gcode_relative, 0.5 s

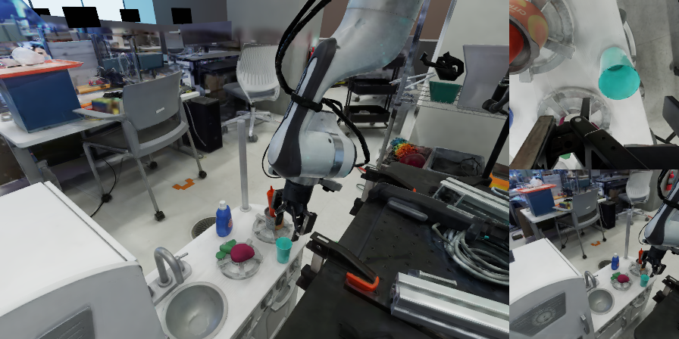R 520 -46 116, 5 20 -98, -96 27 0, 71. Camera 239 421 642, 56 -65 -52, -76 -65 0

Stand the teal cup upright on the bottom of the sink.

G91 G1 X0.6 Y1.4 Z-27.3 A0.0 B0.0 C0.0 S69.9
